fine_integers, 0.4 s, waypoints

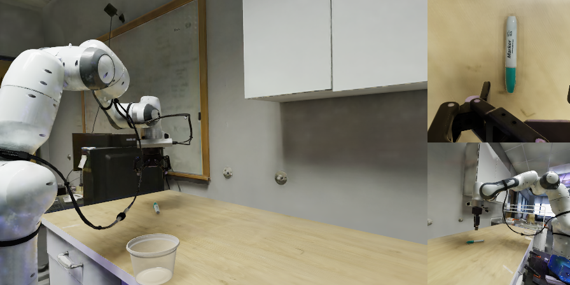R 571 314 122, 0 0 -100, -85 53 -1, 88. Camera -121 -703 327, 72 69 -4, 69 -72 -2
57079,31355,12160,-15152,27488,-67,8780

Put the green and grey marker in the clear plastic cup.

57631,30142,1899,-15393,27401,-60,4386
